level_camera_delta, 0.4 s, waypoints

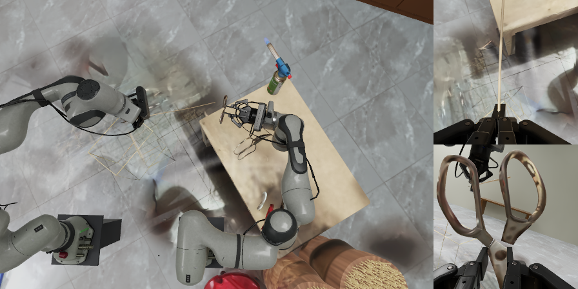R 43 1130 389, -97 0 25, 24 -31 92, 27. L -316 1070 332, 23 97 4, 19 -1 -98, 2. Camera 1347, 0 98 20, 100 0 0

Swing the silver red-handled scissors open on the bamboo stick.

R502495502501500500473 L501499500499500499498
